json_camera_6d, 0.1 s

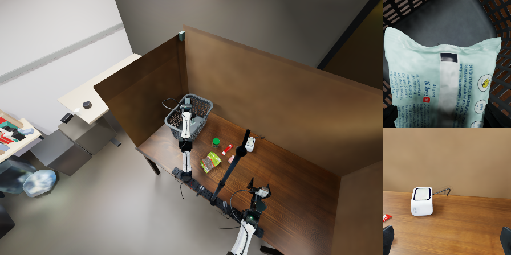R 484 390 1031, 43 -75 50, 90 36 -23, 104. L -20 -78 1255, 7 21 98, 92 -40 2, 67. Camera 1274, 0 -57 -82
{"right": {"position": [0.484, 0.390, 1.031], "rotation": [0.008, -0.550, -0.835, 0.902, 0.364, -0.231], "gripper": 0.104}, "left": {"position": [-0.020, -0.078, 1.255], "rotation": [-0.395, -0.892, 0.220, 0.916, -0.400, 0.023], "gripper": 0.067}}

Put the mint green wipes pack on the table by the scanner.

{"right": {"position": [0.484, 0.390, 1.031], "rotation": [0.008, -0.550, -0.835, 0.902, 0.364, -0.231], "gripper": 0.104}, "left": {"position": [0.001, -0.062, 1.177], "rotation": [-0.235, -0.958, 0.162, 0.963, -0.252, -0.097], "gripper": 0.063}}
